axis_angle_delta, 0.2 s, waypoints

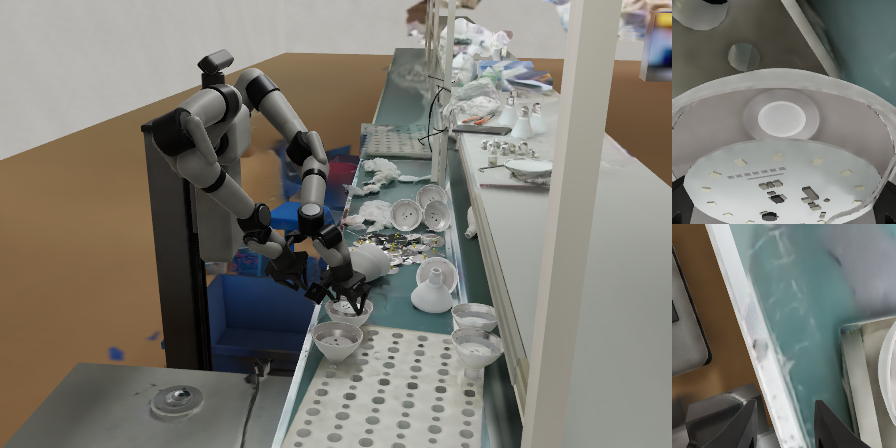R 237 -205 140, 36 34 -87, 91 -32 25, 24. L 360 -237 108, 15 17 -97, -76 65 0, 76. Camera 482 -1755 879, -9 93 -34, 100 10 0

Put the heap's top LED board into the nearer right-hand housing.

right rotation: 0.99 0.11 -0.03 0.1; gripper: 2.5
left position: -0.1 0.0 -1.0; rotation: 0.13 0.84 0.52 0.3; gripper: 8.9
